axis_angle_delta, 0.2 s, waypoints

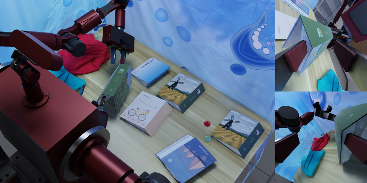R 280 111 162, 84 54 5, 46 -66 -60, 92. L 464 144 171, -72 -58 -37, -62 31 72, 52. Camera -256 -593 1300, 46 40 -79, 65 -76 0

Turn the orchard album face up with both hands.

right position: -0.2 0.1 0.2; rotation: -0.76 -0.65 0.00 8.2; gripper: 9.1
left position: -0.2 0.3 0.7; rotation: -0.89 -0.38 -0.26 7.7; gripper: 5.1
